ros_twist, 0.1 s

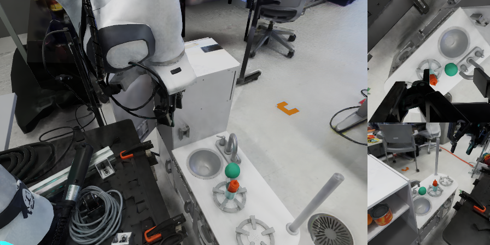R 424 100 435, 12 10 -99, 63 76 16, 62. Camera 281 -330 874, 26 65 -72, 93 -37 0

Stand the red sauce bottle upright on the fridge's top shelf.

twist: {linear: {x: 0.050, y: -0.094, z: -0.069}, angular: {x: 1.05, y: 0.27, z: -0.81}}
gripper: {position: 0.062}
